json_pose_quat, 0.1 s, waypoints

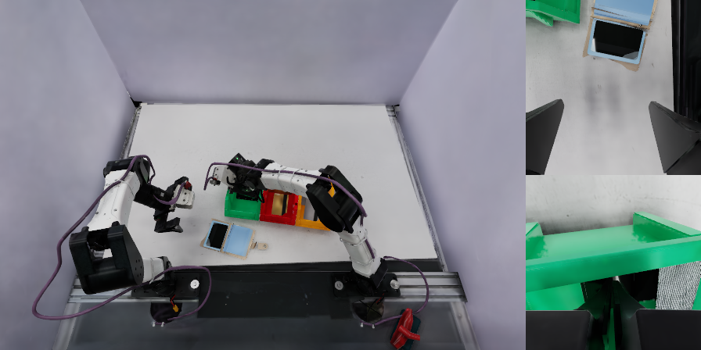R 327 64 22, 31 31 -90, 94 -21 25, 0. L 183 252 137, -3 -68 -74, -100 5 0, 90. Camera -169 17 957, 52 -1 -86, 0 -100 1
{"right": {"position": [0.327, 0.064, 0.022], "rotation": [0.021, -0.744, -0.629, -0.225], "gripper": 0.000}, "left": {"position": [0.183, 0.252, 0.137], "rotation": [0.264, 0.642, -0.675, 0.251], "gripper": 0.090}}

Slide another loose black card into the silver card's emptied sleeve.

{"right": {"position": [0.317, 0.065, 0.020], "rotation": [0.018, -0.741, -0.633, -0.224]}, "left": {"position": [0.182, 0.253, 0.136], "rotation": [0.266, 0.642, -0.674, 0.250], "gripper": 0.089}}
